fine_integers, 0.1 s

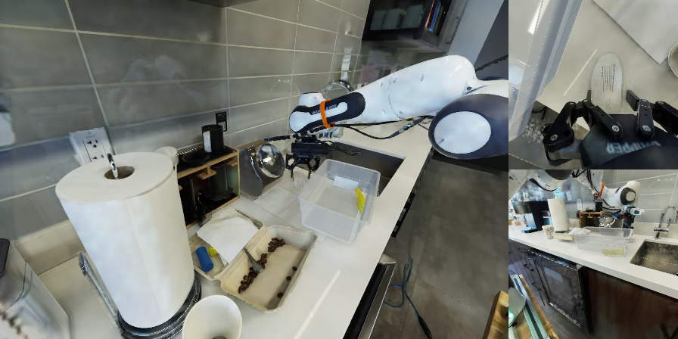R 749 -100 188, -3 2 -100, 68 74 0, 70. Camera 252 525 635, 70 -53 -47, -59 -80 2
74879,-9950,18848,-11276,-28972,-188,7000

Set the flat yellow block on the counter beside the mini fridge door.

74852,-10008,18990,-11289,-28931,-140,6953
